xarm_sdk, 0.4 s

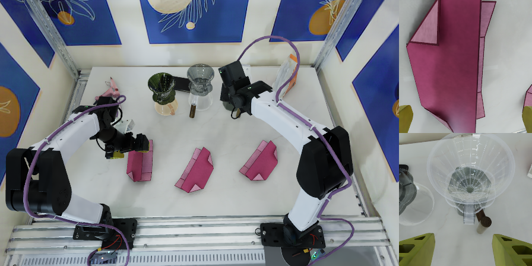R 446 -121 192, 71 -5 -70, -11 -99 -4, 49. L 251 239 80, 2 -34 -94, 8 -94 34, 92. Camera -124 -14 851, 52 2 -86, 3 -100 -1
right.set_servo_cartesian([445.8, -120.9, 191.7, -177.1, -45.3, -8.1])
right.set_gripper_position(449)
left.set_servo_cartesian([250.5, 239.3, 80.3, 160.0, 0.6, 4.9])
left.set_gripper_position(846)

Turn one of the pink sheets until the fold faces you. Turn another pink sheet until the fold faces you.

right.set_servo_cartesian([389.3, -153.8, 168.1, -173.5, -34.5, -16.6])
right.set_gripper_position(598)
left.set_gripper_position(849)
